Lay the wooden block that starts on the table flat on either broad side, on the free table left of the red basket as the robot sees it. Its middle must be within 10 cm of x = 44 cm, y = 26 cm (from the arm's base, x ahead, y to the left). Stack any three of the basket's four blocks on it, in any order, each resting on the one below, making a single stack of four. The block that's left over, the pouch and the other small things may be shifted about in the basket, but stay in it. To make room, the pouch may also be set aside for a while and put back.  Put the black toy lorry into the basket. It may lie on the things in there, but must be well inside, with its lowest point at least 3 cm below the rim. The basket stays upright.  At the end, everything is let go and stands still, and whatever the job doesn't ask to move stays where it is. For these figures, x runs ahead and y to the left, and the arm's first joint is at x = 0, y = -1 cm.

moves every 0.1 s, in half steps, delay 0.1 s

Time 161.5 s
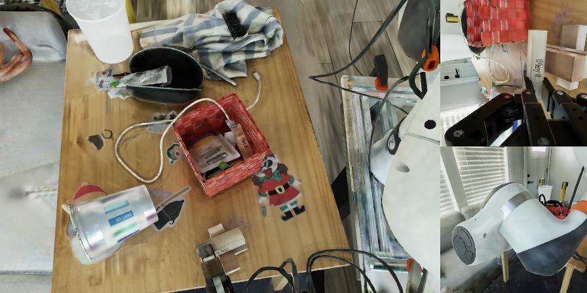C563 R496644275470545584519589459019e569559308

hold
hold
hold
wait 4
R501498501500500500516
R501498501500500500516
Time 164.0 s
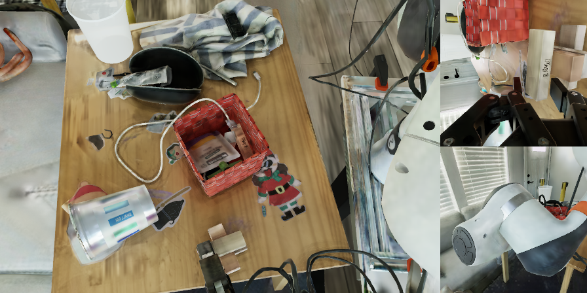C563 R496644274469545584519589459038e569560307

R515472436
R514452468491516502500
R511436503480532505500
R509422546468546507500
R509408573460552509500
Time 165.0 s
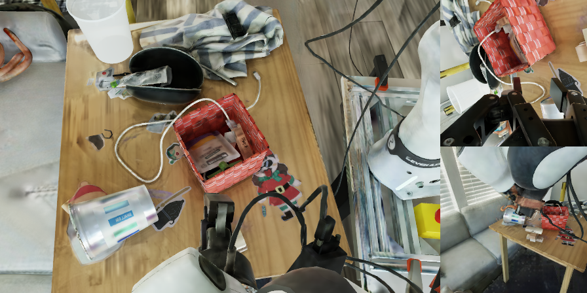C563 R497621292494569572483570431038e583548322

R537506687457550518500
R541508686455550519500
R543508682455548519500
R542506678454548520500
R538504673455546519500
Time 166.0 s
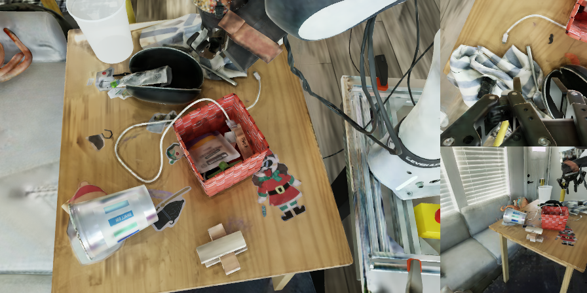C563 R505620360508596527426523437038e618541342

R511528635464534517500
R507548618471526513500
R503564605478520509500
R498578596481514506500
R492586593483512505500
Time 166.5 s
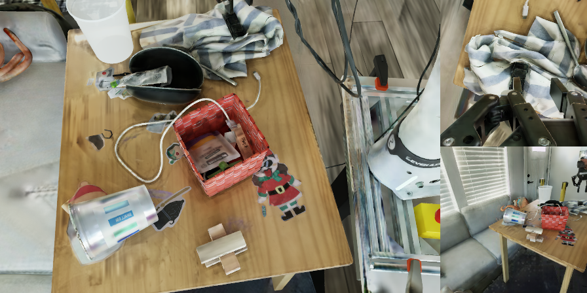C563 R510627389501600505412503453038e620541346

R488564565487508504500
R485540537493504501500
R484516512
R482504498
R483498496
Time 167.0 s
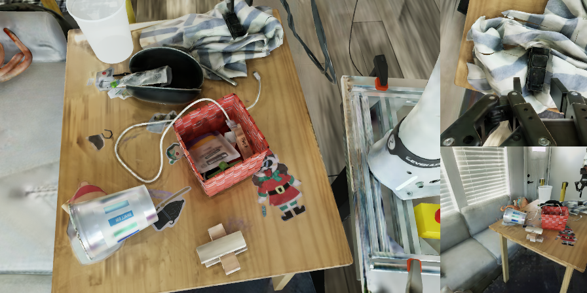C563 R510636398500600501410501457038e616541348

R483498496
R486498499
R489500502
R493500507
R495500507
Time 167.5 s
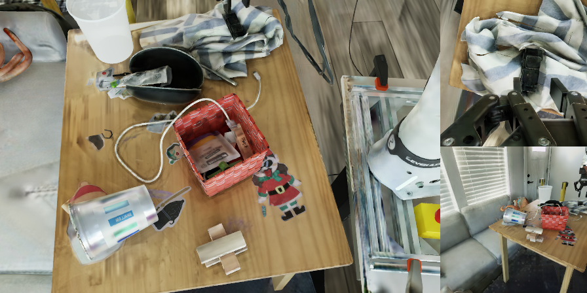C563 R508635397499600500410499456038e615540348

R500500506
hold
hold
R503498497
R503498497
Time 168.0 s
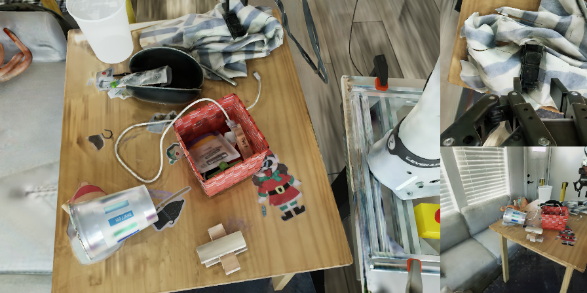C563 R508636398500600500410500456038e613540348

R503498497
R503498497
R503498497
R503498497
R503498497
R503498497
R503498497
R503498497
R503498497
R503498497
R506518492499506499500
R508532488499512499500
R511542485500516500500
R508548488500516500500
R502546493501512501500
R499542499503510503500
R496534501503508503500
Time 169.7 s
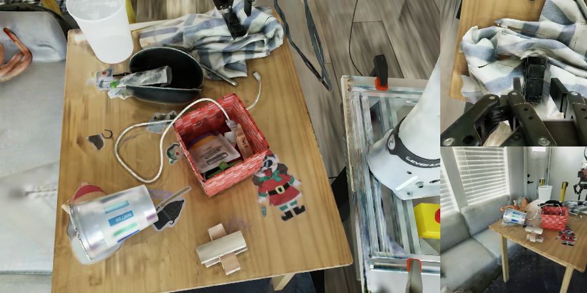C563 R510640395502600499408501461038e613540348

R494534503503508503500
R493532504503506503500
R493534504503506503500
R493534504503504503500
R493530504503504503500
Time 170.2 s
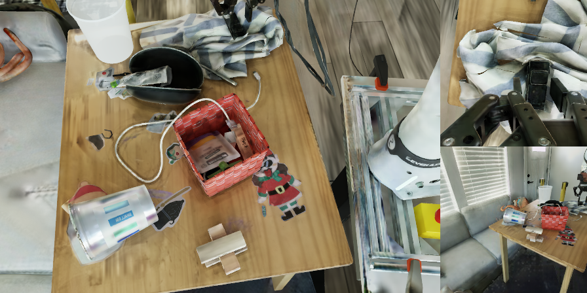C563 R510644395501600499407501462038e613540348

R491524505
R491520505503504503500
R491516505503504503500
R491516505
R491516505
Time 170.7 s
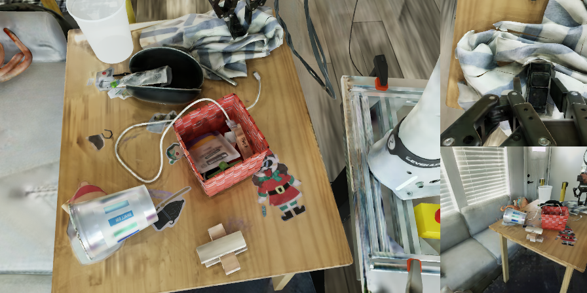C563 R510645395501600499407500462038e612540348

R494514503
R497510503
R499506501
hold
hold
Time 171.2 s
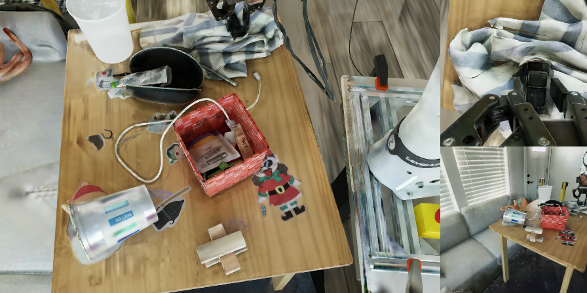C563 R509647395500600500407500464038e611540348

hold
hold
R500498500500500500462
R500498500500500500462
R500498500500500500466
R500498500500500500475
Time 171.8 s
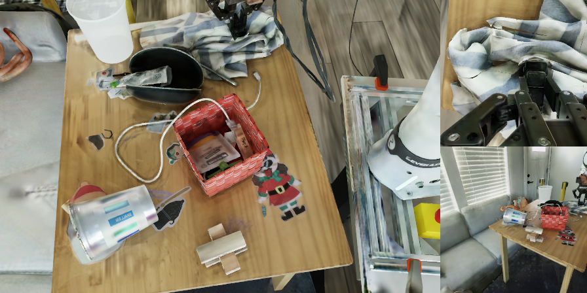C563 R509647395500600500407500464023e611540348

R500498500500500500478
R500498500500500500478
R500498500500500500478
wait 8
R500490500
R500480500
R501464499
R503452500
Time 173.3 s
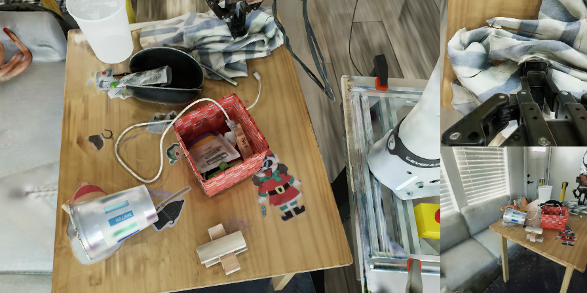C563 R509646396499600500407499464023e612540348

R506438497
R507430499
R507446499
R507464499
R507484499
